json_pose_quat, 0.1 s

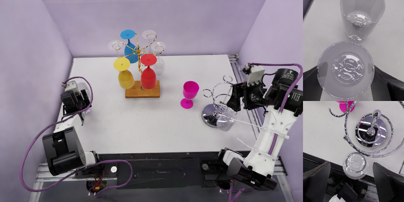R 181 -313 326, 65 28 -71, 30 -95 -11, 72. L 342 420 100, 82 27 -51, 33 -94 3, 67. Camera -204 25 954, 53 0 -84, -2 -100 -2
{"right": {"position": [0.181, -0.313, 0.326], "rotation": [0.107, -0.916, -0.120, -0.367], "gripper": 0.072}, "left": {"position": [0.342, 0.420, 0.100], "rotation": [0.071, -0.856, -0.152, -0.489], "gripper": 0.067}}

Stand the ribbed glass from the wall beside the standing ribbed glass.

{"right": {"position": [0.172, -0.315, 0.315], "rotation": [0.108, -0.924, -0.137, -0.340]}, "left": {"position": [0.345, 0.430, 0.099], "rotation": [0.088, -0.851, -0.149, -0.496], "gripper": 0.026}}
